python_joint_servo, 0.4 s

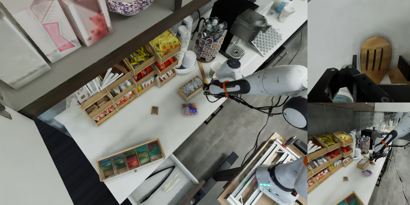R joints 1 29 -16 -122 14 158 4, 584 -169 31, 12 -6 -99, 49 87 0, 67. Camera 390 517 1037, 33 -29 -90, -65 -76 0
arm.servo_j([0.016, 0.508, -0.274, -2.121, 0.246, 2.758, 0.072])
arm.gripper.move(0.067)

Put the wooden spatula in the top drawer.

arm.servo_j([0.005, 0.553, -0.256, -2.113, 0.267, 2.795, 0.058])
